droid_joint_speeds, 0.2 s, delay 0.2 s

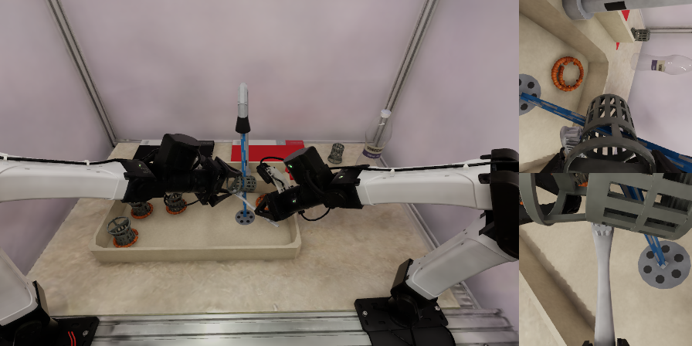R joints 49 80 48 -11 -13 20, 223 -81 134, 30 69 -66, 64 -66 -40, 12. L joints -53 97 65 2 5 -87, 286 -9 176, 44 -74 -51, 26 -44 86, 58. Camera -199 -35 638, 75 -7 -66, -7 -100 2

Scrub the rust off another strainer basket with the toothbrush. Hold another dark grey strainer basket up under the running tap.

[0.02, 0.01, 0.01, -0.01, 0.01, 0.45, 1.00, 0.00, 0.00, 0.00, 0.00, 0.00, 0.00, 0.81]
